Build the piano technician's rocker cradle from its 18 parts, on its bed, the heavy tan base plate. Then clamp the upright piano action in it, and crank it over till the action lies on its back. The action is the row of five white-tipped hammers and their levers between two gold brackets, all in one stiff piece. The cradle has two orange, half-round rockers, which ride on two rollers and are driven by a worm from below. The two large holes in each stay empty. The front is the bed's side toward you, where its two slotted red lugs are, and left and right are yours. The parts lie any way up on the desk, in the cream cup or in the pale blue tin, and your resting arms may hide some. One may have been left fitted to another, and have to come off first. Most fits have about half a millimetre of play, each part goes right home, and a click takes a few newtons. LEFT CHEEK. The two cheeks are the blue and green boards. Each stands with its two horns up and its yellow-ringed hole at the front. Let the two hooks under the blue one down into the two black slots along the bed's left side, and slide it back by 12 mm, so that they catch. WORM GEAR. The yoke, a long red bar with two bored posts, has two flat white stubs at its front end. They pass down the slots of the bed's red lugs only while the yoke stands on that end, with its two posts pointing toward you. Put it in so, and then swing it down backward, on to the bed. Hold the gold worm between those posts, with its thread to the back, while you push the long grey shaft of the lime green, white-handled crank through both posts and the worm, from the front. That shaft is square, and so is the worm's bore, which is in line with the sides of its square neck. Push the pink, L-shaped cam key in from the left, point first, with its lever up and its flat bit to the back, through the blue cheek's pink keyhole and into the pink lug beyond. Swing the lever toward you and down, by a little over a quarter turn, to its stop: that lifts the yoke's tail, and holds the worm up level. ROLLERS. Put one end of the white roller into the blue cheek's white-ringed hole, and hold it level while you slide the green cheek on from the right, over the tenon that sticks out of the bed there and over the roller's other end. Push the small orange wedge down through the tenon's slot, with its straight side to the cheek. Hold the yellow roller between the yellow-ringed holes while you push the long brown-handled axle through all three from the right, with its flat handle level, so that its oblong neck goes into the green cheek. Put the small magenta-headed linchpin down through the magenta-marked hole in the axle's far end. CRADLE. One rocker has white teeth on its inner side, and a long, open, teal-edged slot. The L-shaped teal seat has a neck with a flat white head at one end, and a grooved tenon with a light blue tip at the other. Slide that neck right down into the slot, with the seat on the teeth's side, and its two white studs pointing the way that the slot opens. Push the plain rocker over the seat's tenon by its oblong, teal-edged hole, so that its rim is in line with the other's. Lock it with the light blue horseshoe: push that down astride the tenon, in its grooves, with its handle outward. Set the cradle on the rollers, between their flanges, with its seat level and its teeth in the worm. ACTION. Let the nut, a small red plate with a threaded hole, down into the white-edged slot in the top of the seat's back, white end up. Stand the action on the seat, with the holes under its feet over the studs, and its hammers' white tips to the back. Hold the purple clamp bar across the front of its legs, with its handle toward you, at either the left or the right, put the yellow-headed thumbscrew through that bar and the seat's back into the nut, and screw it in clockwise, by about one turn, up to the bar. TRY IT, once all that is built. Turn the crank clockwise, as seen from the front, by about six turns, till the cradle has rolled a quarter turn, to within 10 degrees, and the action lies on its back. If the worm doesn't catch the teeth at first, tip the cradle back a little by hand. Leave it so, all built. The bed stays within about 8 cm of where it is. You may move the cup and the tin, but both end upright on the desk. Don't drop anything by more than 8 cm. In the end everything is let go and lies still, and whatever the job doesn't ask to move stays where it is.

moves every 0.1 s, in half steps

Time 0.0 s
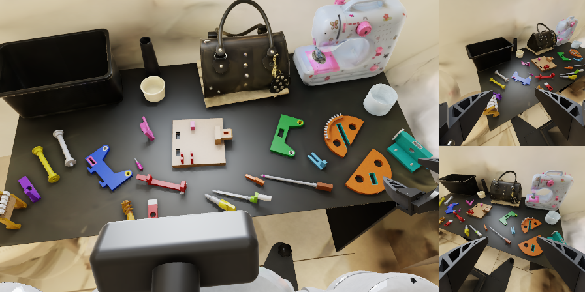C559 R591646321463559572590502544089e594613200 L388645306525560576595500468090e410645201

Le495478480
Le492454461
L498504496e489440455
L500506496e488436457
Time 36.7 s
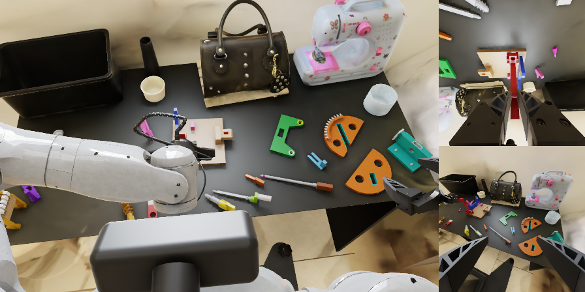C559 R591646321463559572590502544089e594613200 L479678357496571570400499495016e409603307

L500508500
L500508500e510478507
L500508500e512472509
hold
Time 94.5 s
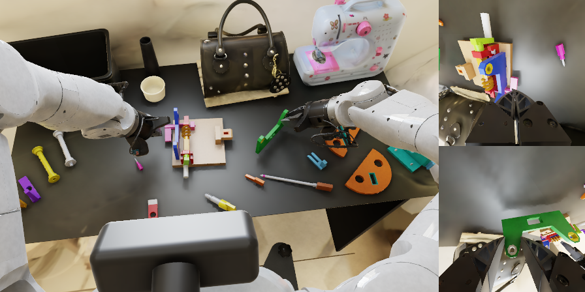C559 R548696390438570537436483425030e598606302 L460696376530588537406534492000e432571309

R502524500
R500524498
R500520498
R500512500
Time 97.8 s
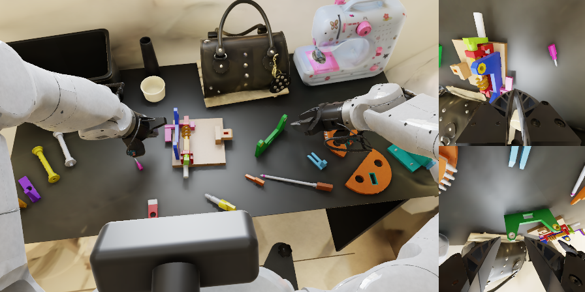C559 R555693386438570537436482426044e603603297 L455697376525589538406531490010e431570309

L400508490499480516505
L380510489501476518510
L374512489501476520508
L373512487501476520511
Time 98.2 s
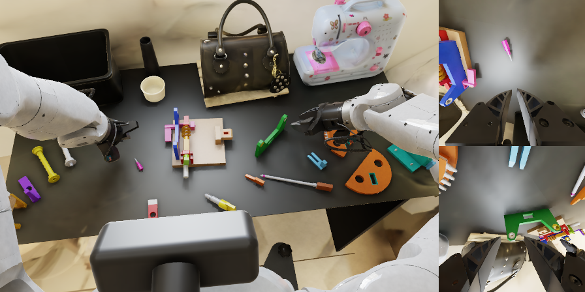C559 R555693386438570537436482426044e603603297 L431699374507591541405519474022e428569307

L375512487503476520508
L373512485503474520510
L373516483503474518506
L379516483503476518500
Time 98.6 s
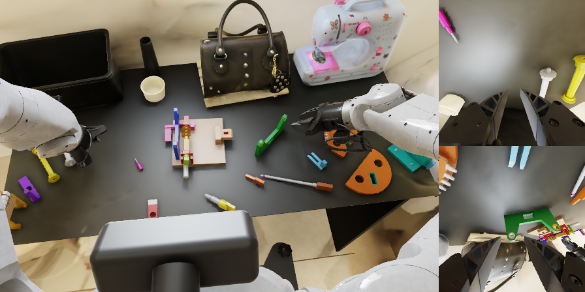C559 R555693386438570537436482426044e603603297 L405701371487589543410507458033e423571307

L385514485503478518500
L416510489503484512500
L444508491502490508500
L474506497500494504500
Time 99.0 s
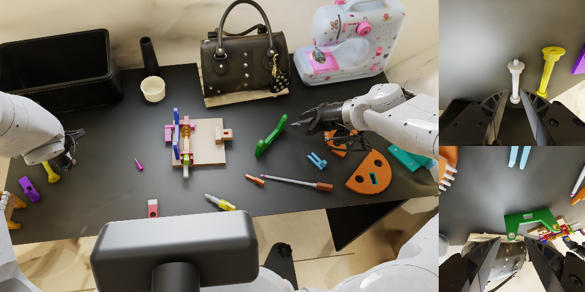C559 R555693386438570537436482426044e603603297 L390703369475587543414501449033e421574307

L490502499
hold
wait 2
L498508502
L496516506
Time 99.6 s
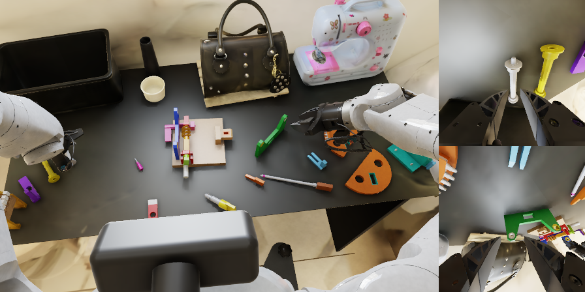C559 R555693386438570537436482426044e603603297 L389704370474587543414500448033e420576308

L493528512
L493534516500500500500
L493534512
L496530508
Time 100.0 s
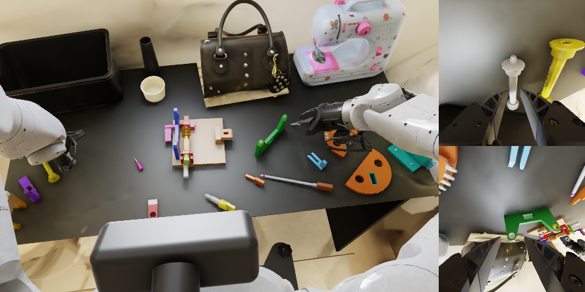C559 R555693386438570537436482426044e603603297 L387709373474586543415500448033e420581309

L498522506
L502514506
L502508504
L502506502
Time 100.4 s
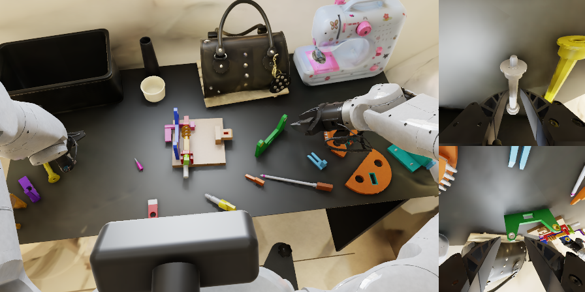C559 R555693386438570537436482426044e603603297 L387712374474587543415500448033e420584310

L502504500500502500467
L504502500500502500467
L502500500500500500481
L502500500500500500487
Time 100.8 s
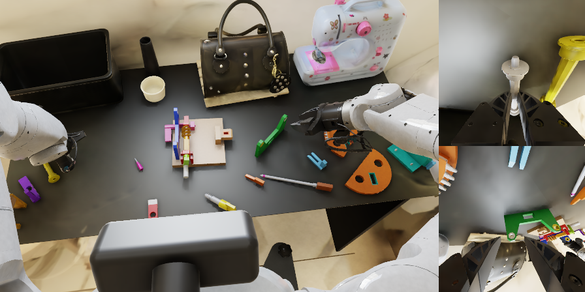C559 R555693386438570537436482426044e603603297 L387712374474587543414500448014e420584310

L502500500500500500487
L502500500500500500487
L502496500
L502490498
L502474496
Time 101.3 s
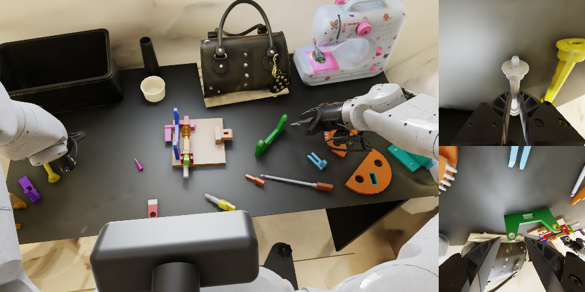C559 R555693386438570537436482426044e603603297 L387711373474587542414500448014e420583310

L500462494
L498464496
L498470496
L498482496
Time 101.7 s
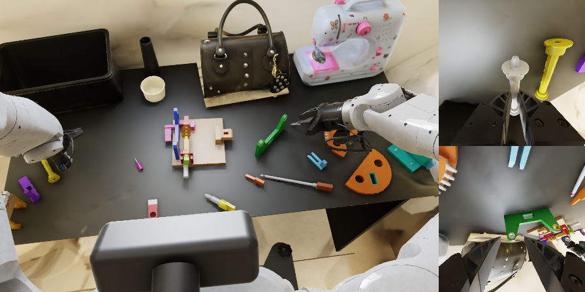C559 R555693386438570537436482426044e603603297 L388705372474587543414500448014e420578308

L496492500
hold
hold
R492498496496514496500
R484498491490526491500
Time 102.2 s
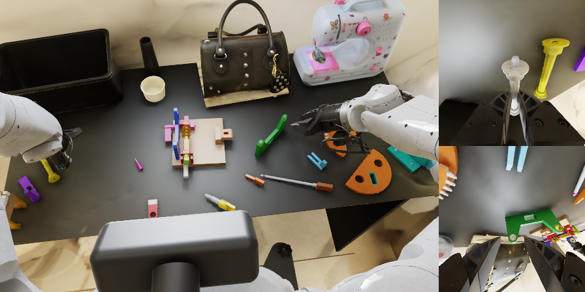C559 R555694386443572539430483431044e604602296 L387705372474587543414500448014e420577308

R465492484489544489493
R471492484493536490493
R459488478492538492500
R477492487492536492500
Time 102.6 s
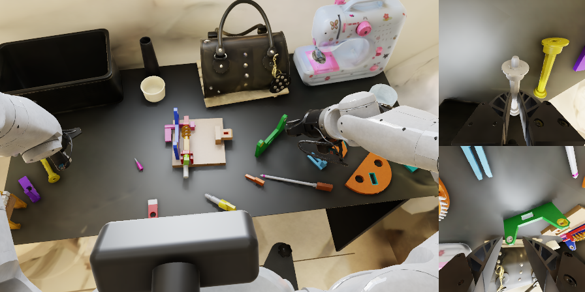C559 R551694383464580549411485457038e607600292 L387705372474587543414500448014e420577308

R455488479496538494500
R473492486499542490500
R451494473497548490500
R467496480496542492500
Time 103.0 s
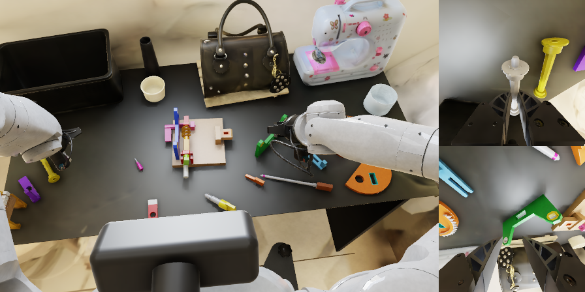C559 R546693379488582555401492491038e603601297 L387705372474587543414500448014e420577308

R446494469501552490493
R452492469509582484493
R423494454515582485500
R424496458519574485500
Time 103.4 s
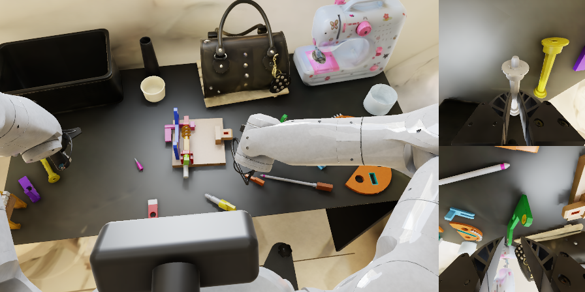C559 R538691372531576557412501547031e585605312 L387705372474587543414500448014e420577308

R443500473517552491500
R457498488512532495500e395486544
R484498495506516496500e441476523
R494492506504502496500
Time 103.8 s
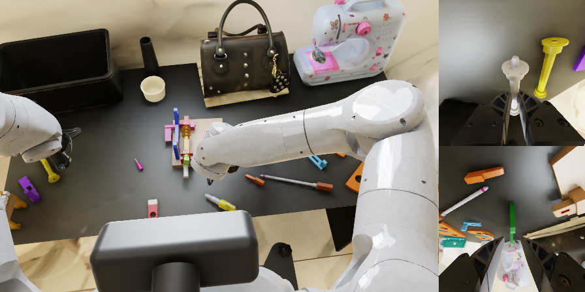C559 R531691369545571554423499564031e567605321 L387705372474587543414500448014e420577308

hold
hold
hold
R504504506
R507510510
